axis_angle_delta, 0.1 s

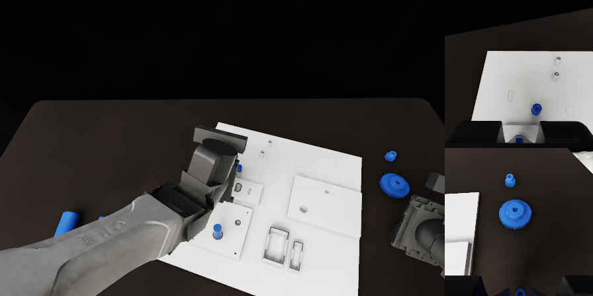R 346 -394 31, 65 -27 -71, -39 -92 0, 28. L 472 -33 31, 76 -25 -59, -31 -95 -1, 7. Camera 175 -36 559, 59 0 -80, 0 -100 -1

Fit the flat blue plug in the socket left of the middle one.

right position: 0.0 0.0 0.0; rotation: -0.39 -0.92 0.02 0.1; gripper: 0.0
left position: 0.7 -0.5 1.4; rotation: -0.59 -0.81 0.00 2.9; gripper: 2.2
